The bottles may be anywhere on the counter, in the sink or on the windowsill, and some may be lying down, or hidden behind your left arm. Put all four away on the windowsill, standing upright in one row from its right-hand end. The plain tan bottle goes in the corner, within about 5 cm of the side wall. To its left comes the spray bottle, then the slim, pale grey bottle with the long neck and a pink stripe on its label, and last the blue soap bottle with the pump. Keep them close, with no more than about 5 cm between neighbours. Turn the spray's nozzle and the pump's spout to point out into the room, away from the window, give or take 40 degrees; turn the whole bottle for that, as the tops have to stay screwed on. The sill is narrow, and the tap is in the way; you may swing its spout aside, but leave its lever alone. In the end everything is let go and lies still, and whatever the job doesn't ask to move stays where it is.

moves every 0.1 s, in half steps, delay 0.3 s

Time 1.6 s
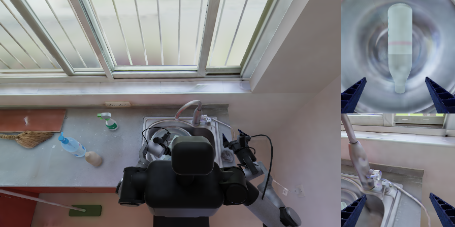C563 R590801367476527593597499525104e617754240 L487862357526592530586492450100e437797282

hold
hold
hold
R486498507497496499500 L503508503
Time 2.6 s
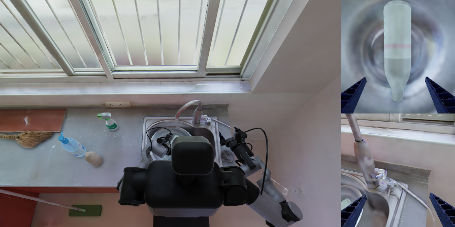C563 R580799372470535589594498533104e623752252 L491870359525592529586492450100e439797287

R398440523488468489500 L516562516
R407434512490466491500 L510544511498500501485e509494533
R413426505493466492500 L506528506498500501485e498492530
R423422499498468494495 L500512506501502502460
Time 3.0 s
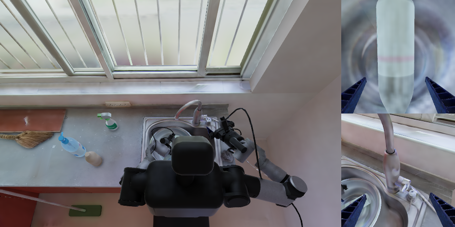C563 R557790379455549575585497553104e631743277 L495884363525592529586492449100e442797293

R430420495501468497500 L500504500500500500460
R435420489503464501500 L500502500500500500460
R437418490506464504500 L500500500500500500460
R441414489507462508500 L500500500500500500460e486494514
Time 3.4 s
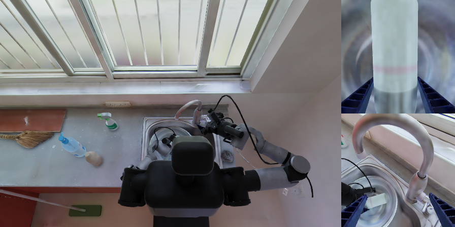C563 R542776378441553561571498571100e632731293 L496887364525593528586492449068e444796297

R441414483508458512500 L499500498500500500460e484492514
R451410481510458518500 L500486500
R456412477512454521500 L500470500
R468422482512460521500 L501434502500496494490
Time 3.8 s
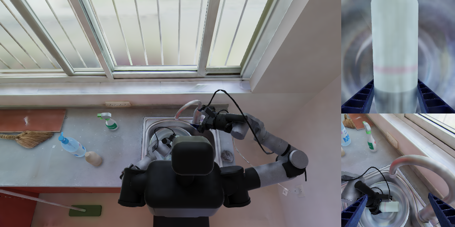C563 R528760373424549542547497588099e630729302 L496887364525592528586492450063e442795298

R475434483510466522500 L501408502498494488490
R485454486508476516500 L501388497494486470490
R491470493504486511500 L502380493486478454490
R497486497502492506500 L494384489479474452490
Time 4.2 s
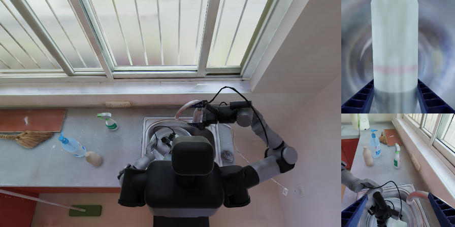C563 R519744368408534518517494598099e625739310 L495878363527593527586490450063e438794297

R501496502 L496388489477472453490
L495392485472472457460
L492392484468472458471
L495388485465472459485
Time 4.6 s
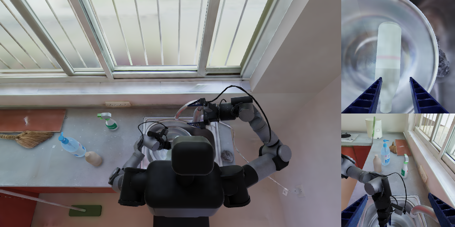C563 R517739366404528509507492599099e622744314 L495854361551583523584457468038e427792293

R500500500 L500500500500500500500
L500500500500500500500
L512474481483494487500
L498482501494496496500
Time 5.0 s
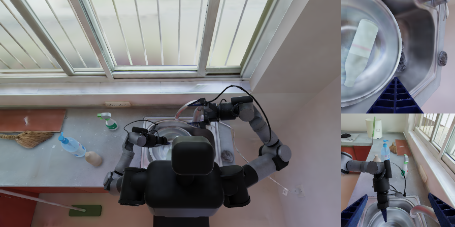C563 R517739366404528509507492599099e622744314 L493835360567571519574433491000e421790289

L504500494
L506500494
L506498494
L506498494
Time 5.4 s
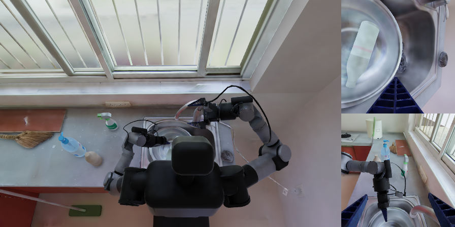C563 R517738366404527509507492599099e622744314 L494834359569570519572431494000e421790289

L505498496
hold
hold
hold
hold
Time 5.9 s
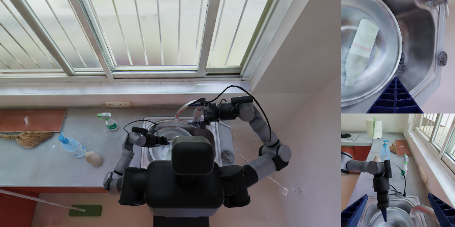C563 R517738366404527509507492599099e622744314 L494834358569570518572431495000e421789289

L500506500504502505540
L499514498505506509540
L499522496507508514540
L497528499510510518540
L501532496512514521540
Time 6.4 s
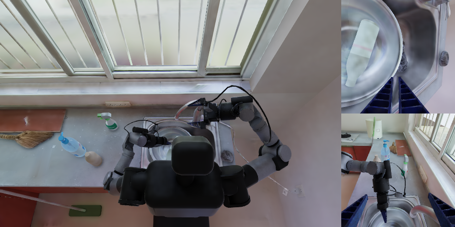C563 R517739366404527509507492599099e622744314 L494835358568571518573432493021e421789289

L499538496513514525539
L500560494519522536523
L502580493524528545509
L514600497523530541500
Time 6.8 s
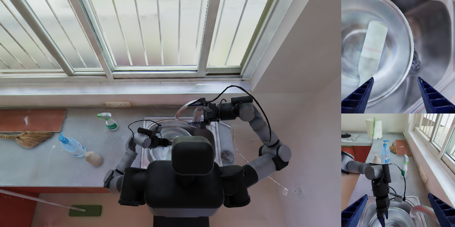C563 R517739366404527509507492599099e622744314 L494841358558579519581444482082e422790291

L520616503520528538500
L526622512511518524500
L534618520504510511500
L521600522501502508500
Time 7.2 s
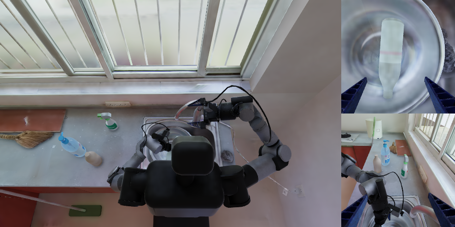C563 R517739366404527509507492599099e622744314 L494863359534591526588480456098e429792295

L520580514
L511552513
L506532506
L503514503500500500460
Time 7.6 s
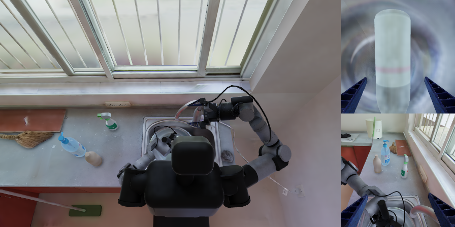C563 R517739366404527509507492599099e622744314 L500881363531591526587485453098e439794299

L504506499500500500460
L501502497500500500460
L501500497500502500460
L502500499500502500460
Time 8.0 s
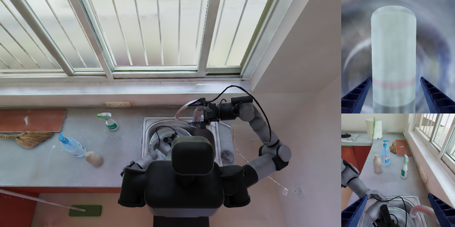C563 R517739366404527509507492599099e622744314 L501887365530592527587485453065e444794302

L502500499500500500460
L502500499500500500460
L502486499
L500472500
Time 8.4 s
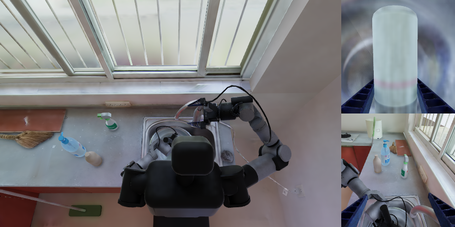C563 R517739366404527509507492599099e622744314 L502887364530592526587485452064e444794302

L499442503499498496490e466490506
L497420503498496494490e456488507
L499394504490488482490
L500378500481478469490
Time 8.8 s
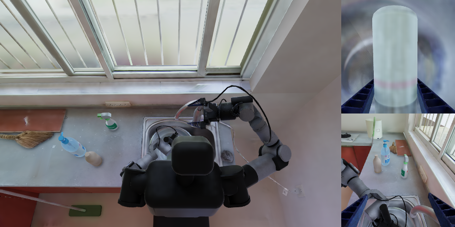C563 R517739366404527509507492599099e622744314 L502883364530592525587484453064e442794302

L488378502477472466490
L489384498473470465490
L489386498471470466490
L487386498470470468490
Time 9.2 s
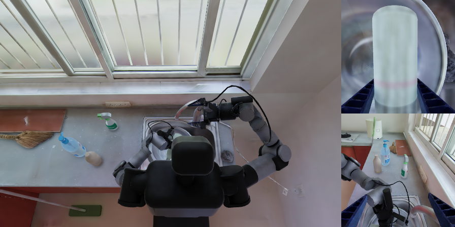C563 R517739366404527509507492599099e622744314 L501858362544588517587462470064e431791302

L489386498466470470490
L489386498464470470490e494496502
L489386500465470474490e494494508
L494384500465470474490
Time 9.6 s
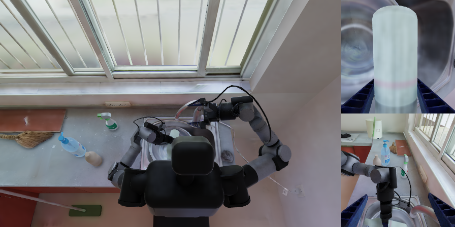C563 R517739366404527509507492599099e622744314 L500838360560580509580440498064e426789301

L492384501464472477490
L491386503463474479490
L495388504464476481490e467466526
L495390504464476483490e458460525
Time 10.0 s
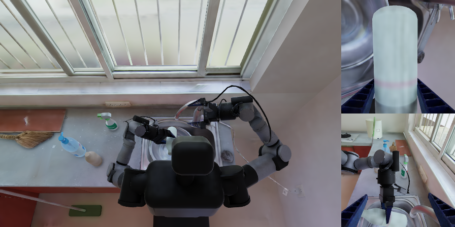C563 R517739366404527509507492599099e622744314 L498814358573568502563430534064e423787303

L498392505463476485490
L500390506463478485490
L501388510465480485490
L505386513465480485490e472450535
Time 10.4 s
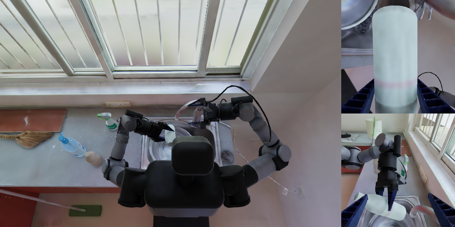C563 R517739366404527509507492599099e622744314 L497788358583556498542440569064e418780309

L510384518464482487490e472442540
L514386523464484487490
L519382525465484485490
L518380528466484487490
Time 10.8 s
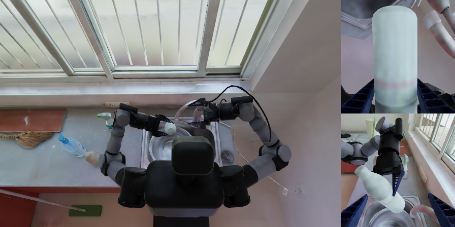C563 R517739366404527509507492599099e622744314 L498765360589546496525460588064e415772317

L517392524471486489490
L514408523475488490490
L510438516482492491490
L506458511490496495490
